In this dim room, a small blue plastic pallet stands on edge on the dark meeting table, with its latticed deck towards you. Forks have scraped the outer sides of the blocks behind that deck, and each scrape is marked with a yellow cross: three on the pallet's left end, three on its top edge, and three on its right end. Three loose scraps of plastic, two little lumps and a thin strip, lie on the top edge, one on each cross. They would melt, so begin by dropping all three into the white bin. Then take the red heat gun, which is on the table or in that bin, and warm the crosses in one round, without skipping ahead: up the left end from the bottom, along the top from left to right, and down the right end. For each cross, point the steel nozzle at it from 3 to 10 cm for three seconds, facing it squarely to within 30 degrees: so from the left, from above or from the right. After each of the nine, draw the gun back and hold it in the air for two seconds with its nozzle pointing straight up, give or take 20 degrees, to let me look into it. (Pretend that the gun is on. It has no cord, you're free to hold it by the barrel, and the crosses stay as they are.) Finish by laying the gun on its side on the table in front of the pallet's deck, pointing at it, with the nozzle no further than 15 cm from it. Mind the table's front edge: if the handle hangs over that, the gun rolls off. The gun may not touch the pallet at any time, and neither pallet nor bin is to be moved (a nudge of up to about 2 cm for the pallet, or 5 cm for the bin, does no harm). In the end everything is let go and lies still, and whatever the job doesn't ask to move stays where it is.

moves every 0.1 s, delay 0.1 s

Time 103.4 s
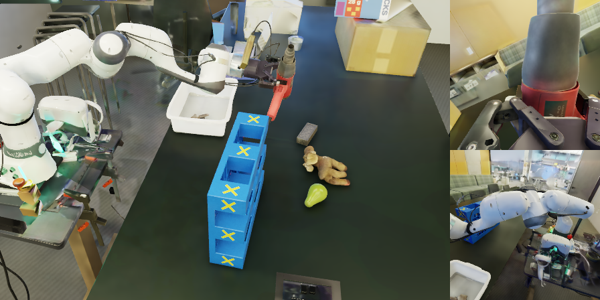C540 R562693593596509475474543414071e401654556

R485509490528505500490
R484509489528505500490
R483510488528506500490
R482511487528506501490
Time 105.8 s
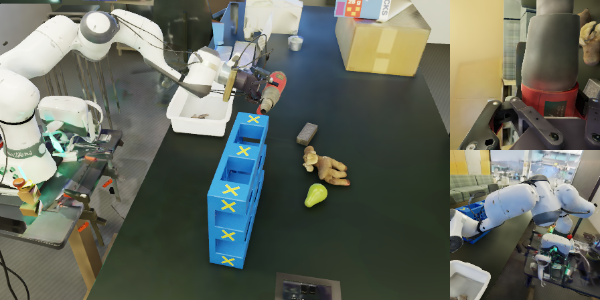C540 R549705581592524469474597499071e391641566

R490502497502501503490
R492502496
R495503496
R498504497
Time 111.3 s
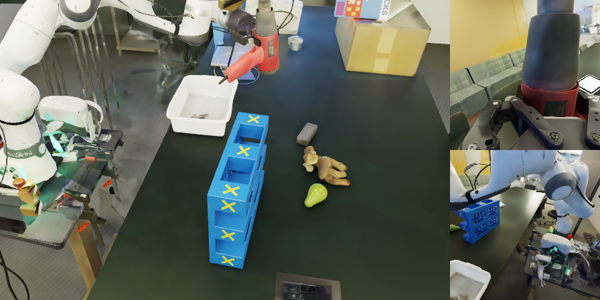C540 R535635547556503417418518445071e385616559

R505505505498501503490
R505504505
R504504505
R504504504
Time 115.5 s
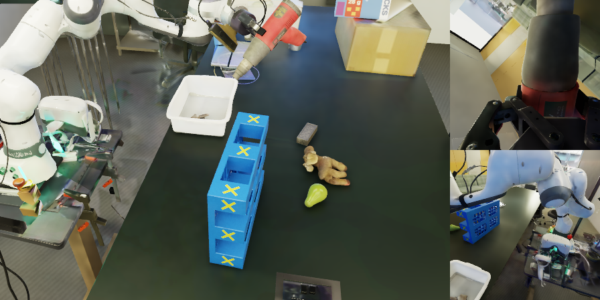C540 R535635546553504415558571540071e387622562

R501506462513509474490
R500505459512510474490
R499505459511510474490
R499504463509510475490
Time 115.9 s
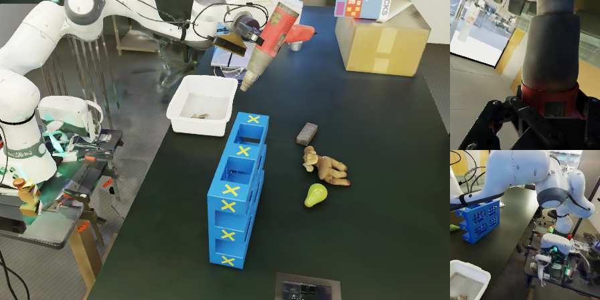C540 R534636535546505411577548542071e389623561

R500503473507507480490
R500502478504506484490
R501501483503505487490
R501500485502505488490
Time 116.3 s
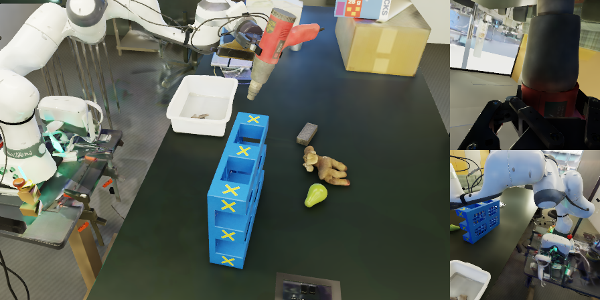C540 R533637525539504408587531539071e391624559

R502500487502504490490
R503500489501503491490
R504499492500502492490
R504499493500502492490
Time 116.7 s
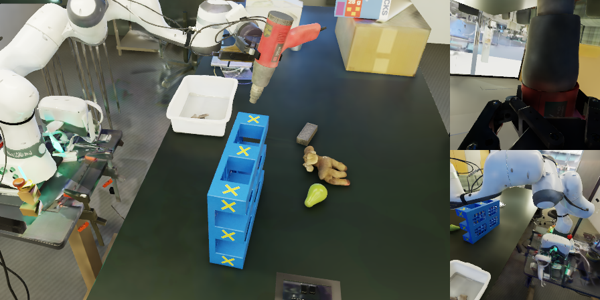C540 R533638521536505407590523536071e392624559

R504499492500503492490
R504499492500503492490
R504499493499502493490
R505499496499501494490
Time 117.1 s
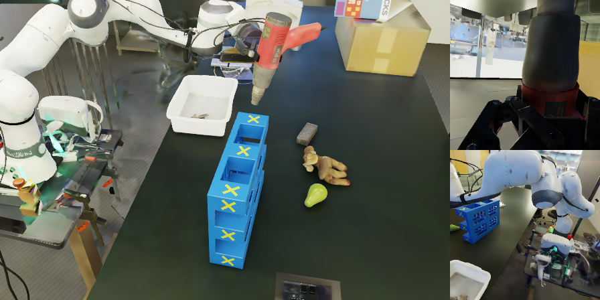C540 R532638518534505406592519534071e392625558

R505499498498501495490
R505499500498500496490
R505499501498500497490
R505498501499500497490
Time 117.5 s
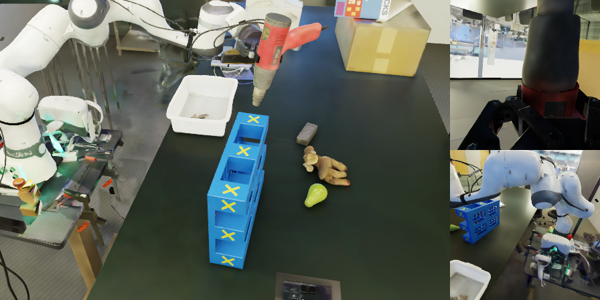C540 R532638517533504406593517533071e393626558

R505498500499500497490
R504498500499500497490
R503499499
hold
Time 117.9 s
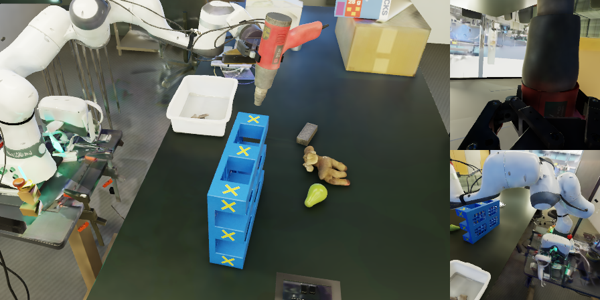C540 R533637518533503406593516533071e393626558

hold
hold
hold
hold
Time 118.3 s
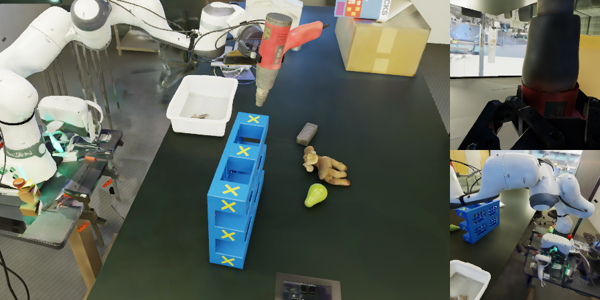C540 R534637518533502406593515533071e394627557

hold
hold
hold
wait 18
R500501501
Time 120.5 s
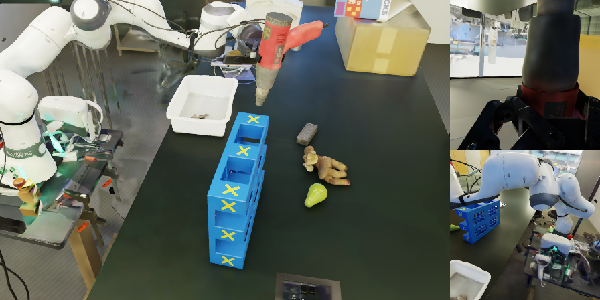C540 R533637517533502406593515533071e394627557

R500501502
R500501502
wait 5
R499496495499501502490
R499492490498502505490
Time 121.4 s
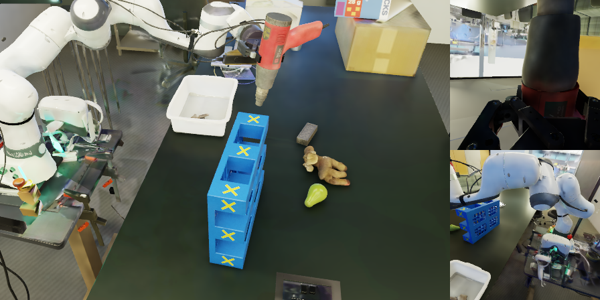C540 R533637518533502406593515533071e394627557

R498485482495504512490
R498479475492505518490
R499475471490506522490
R501472470489506523490
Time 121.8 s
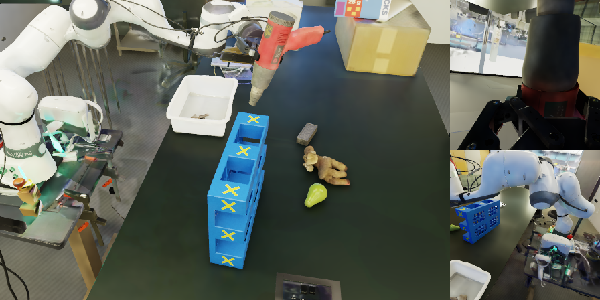C540 R532635513529503404591528529071e394626556

R502473474489505524490
R504474480488504525490
R505481489487502532490
R506486497487500538490
